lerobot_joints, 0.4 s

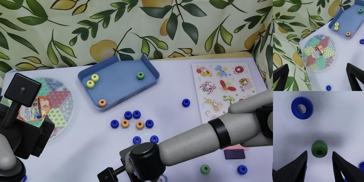R joints -49 23 -97 -124 -8 78 -42, 222 18 35, 0 0 -100, 94 33 0, 39. L joints -145 106 -126 -141 74 44 9, 282 239 368, 80 -2 -59, -34 -83 -43, 89. Camera 12 48 827, 53 -7 -85, -13 -99 0
{"right_j1.pos": -49.0, "right_j2.pos": 23.4, "right_j3.pos": -96.7, "right_j4.pos": -123.6, "right_j5.pos": -8.1, "right_j6.pos": 77.9, "right_j7.pos": -42.4, "right_grip.pos": 43, "left_j1.pos": -145.2, "left_j2.pos": 105.5, "left_j3.pos": -125.9, "left_j4.pos": -141.0, "left_j5.pos": 73.8, "left_j6.pos": 44.4, "left_j7.pos": 9.1, "left_grip.pos": 99}

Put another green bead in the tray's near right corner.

{"right_j1.pos": -48.8, "right_j2.pos": 22.6, "right_j3.pos": -97.4, "right_j4.pos": -121.0, "right_j5.pos": -4.4, "right_j6.pos": 75.9, "right_j7.pos": -38.2, "right_grip.pos": 45, "left_j1.pos": -145.2, "left_j2.pos": 105.5, "left_j3.pos": -125.9, "left_j4.pos": -141.0, "left_j5.pos": 73.8, "left_j6.pos": 44.4, "left_j7.pos": 9.1, "left_grip.pos": 99}
